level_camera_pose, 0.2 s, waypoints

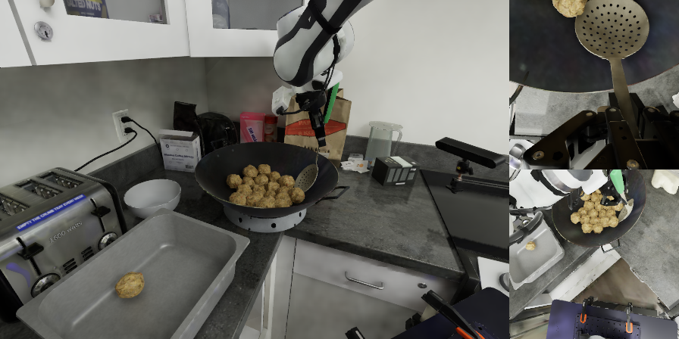R 202 258 695, 34 93 10, 9 -14 99, 18. Camera 492, 0 46 89, 100 -1 0
R550565424534593510509486599018

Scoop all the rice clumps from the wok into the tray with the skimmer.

R550566423532594510509487599000
